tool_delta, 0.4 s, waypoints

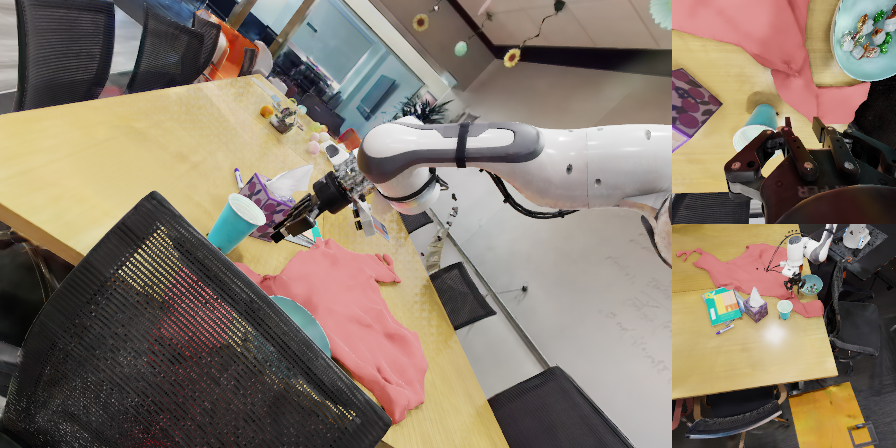R 113 306 710, -20 98 -1, 3 -1 -100, 36. Camera 453, 25 28 93, 75 -66 0

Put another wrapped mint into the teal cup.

R609617498501495500499
